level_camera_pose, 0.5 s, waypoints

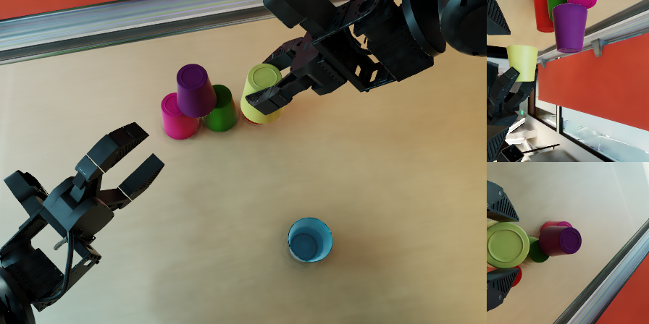R 30 558 349, -52 82 23, 39 0 92, 62. L -123 538 245, 68 0 73, 0 -100 0, 107. Camera 771, 0 93 36, 100 0 0
R507640337448582523539500592062 L469635311568500573500400500107

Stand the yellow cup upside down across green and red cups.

R498646350447582522539500592051 L469635311568500573500400500108
